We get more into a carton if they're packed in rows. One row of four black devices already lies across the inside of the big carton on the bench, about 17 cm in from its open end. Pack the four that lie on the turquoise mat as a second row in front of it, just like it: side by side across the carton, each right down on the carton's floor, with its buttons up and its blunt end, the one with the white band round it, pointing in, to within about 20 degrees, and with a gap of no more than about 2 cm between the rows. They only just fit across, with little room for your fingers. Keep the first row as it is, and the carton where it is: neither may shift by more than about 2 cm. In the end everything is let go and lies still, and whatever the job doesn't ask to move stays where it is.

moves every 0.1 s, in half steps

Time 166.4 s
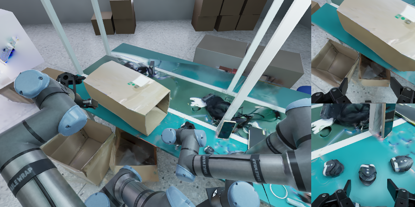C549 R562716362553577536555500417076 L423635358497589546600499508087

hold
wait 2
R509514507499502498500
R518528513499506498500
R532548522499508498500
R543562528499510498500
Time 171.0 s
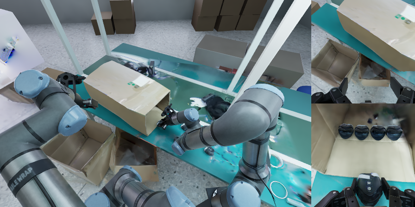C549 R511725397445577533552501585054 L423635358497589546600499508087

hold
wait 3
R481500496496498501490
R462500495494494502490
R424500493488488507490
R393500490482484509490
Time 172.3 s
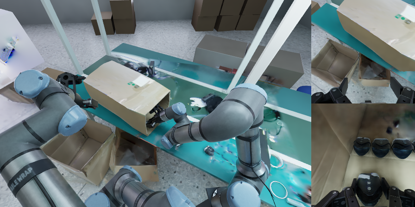C549 R488725397438576518543514589054 L423635358497589546600499508087

R403508526
R423514523
R441518518
R460518513500500500514
R473516508500500500505
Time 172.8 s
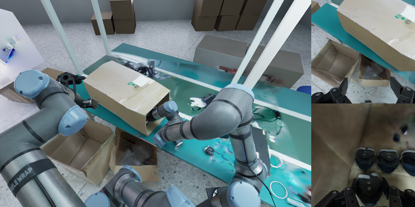C549 R477726400437576516542515590054 L423635358497589546600499508087

R485510506500500500505
R491506504500500500505
R494504502
hold
hold
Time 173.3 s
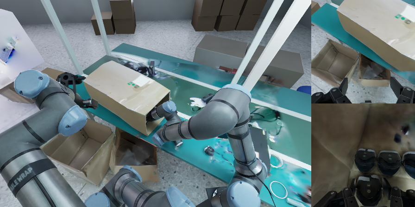C549 R475728401437576516542515590059 L423635358497589546600499508087

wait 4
R519486493
R537476486
R583474470502502499500
R625476456504504499500
R661480445507504497500
R687482439511504496500
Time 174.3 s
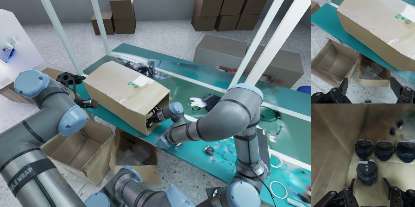C549 R488725396438576518543514589059 L423635358497589546600499508087

R674484435510484492500
R657484434508462488500
R625486429505430485507
R601486423503404480507
R583486421505384479507
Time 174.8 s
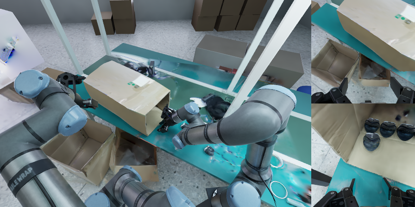C549 R510724386441581506520508598062 L423635358497589546600499508087

R575482422505372479507
R570480426506366483500
R568478431509362484500
R564476439508360488500
R563474446510360492500
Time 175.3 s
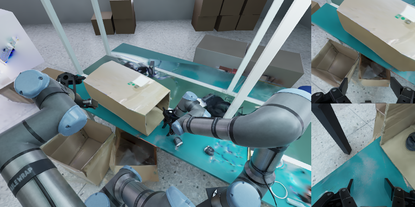C549 R520722375458587473454505588066 L423635358497589546600499508087

R562474455510358494500
R562472459509358496500
R560472466508358499500
R558472471507358502500
R557472476505358502510
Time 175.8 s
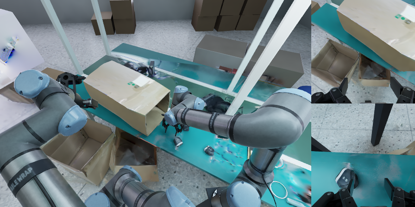C549 R529718370487590457406503534066 L423635358497589546600499508087

R555474481504358505510
R552476484504362505510
R549476488501368504510
R539478491501392504500
R532480494501412504500
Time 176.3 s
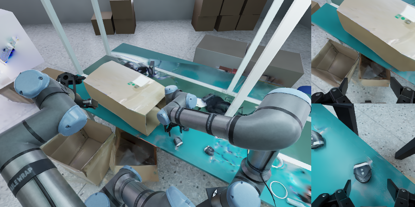C549 R537715367515590460406501467076 L423635358497589546600499508087

R522486496501442502500
R513490499501464502500
R508494499500482500500
R504496499498492501500
R504498499
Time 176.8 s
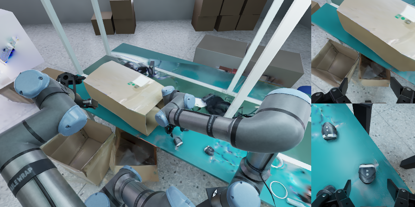C549 R539714367522591464414501449076 L423635358497589546600499508087

hold
hold
hold
R504514494
R506530489
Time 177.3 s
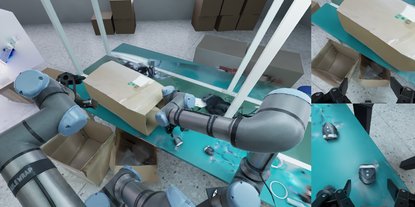C549 R539714367522590463414500448076 L423635358497589546600499508087

R514554480
R517574472
R520584469
R519586467
R518578469
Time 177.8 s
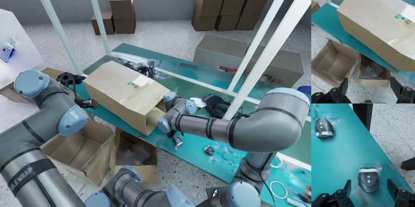C549 R542724363522591464414500448076 L423635358497589546600499508087

R515568473
R510544481500500500464
R506524487500500500464
R503510492500500500464
R502504495
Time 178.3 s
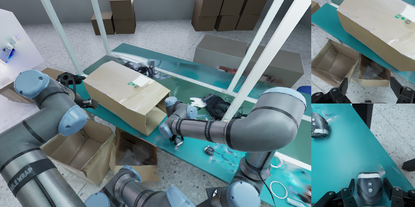C549 R543730361522591463414500448058 L423635358497589546600499508087

R501502497502500499478
R499502498502500499486
R499502498502500499486
R500502500500500500486
hold
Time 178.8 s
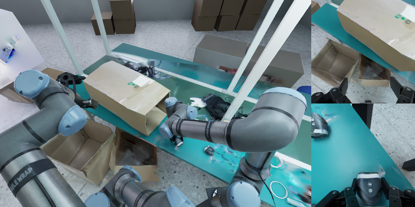C549 R543730360522591464414500448054 L423635358497589546600499508087

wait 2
R499476503
R499452503
R491428510499512498490
R485412516499524498490
R475428529499556498490
R465450537497582499490
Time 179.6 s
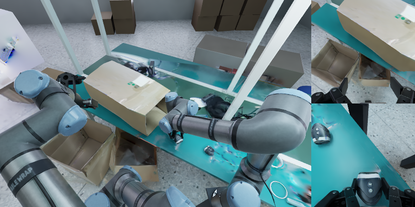C549 R542721362519590461410500457054 L423635358497589546600499508087

R456472547495608498490
R450488554493624498490
R446496559491634499490
R445500564492640501490
R445502568490642502490
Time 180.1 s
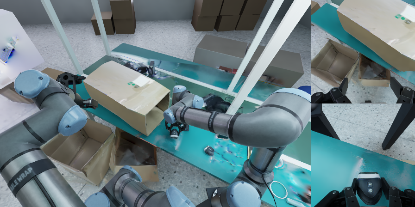C549 R534719370492589456402500519054 L423635358497589546600499508087

R447504569491642504490
R450508571490644506490
R451508572488644509490
R452510576489644511490
R453510578491642514490
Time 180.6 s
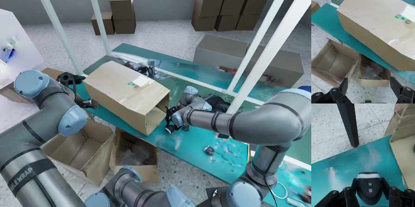C549 R527720380463587469436500577054 L423635358497589546600499508087

R455510579491642516490
R458510580493642520490
R461510582495642521490
R461512583498642522490
R463512583502636521490
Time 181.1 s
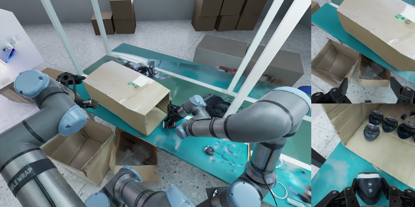C549 R520723394444582507512500599054 L423635358497589546600499508087

R466510579504630522490
R474508566505608518490
R480504553506588515490
R486502535504558511490
R491500521503536507490
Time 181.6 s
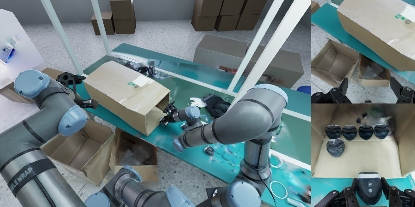C549 R516724403449578538561501580054 L423635358497589546600499508087

R495500510501518504490
R498500505501508502490
hold
hold
hold
